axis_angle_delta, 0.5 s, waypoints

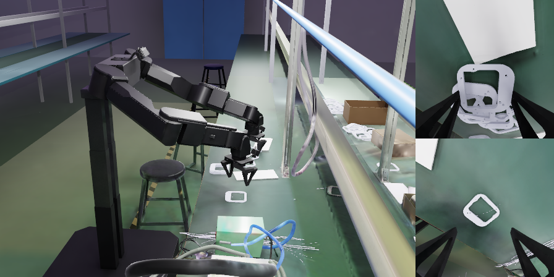R 525 -243 85, 0 0 -100, 71 -70 0, 99. L 574 243 21, -8 3 -100, 87 -49 -8, 86. Camera 560 -1766 809, -10 93 -34, 99 10 0

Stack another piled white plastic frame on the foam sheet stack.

right position: -0.1 0.1 -0.2; rotation: 0.49 0.84 -0.23 0.6; gripper: 10.0
left position: 0.3 0.1 2.9; rotation: -0.04 0.01 -1.00 27.0; gripper: 7.8
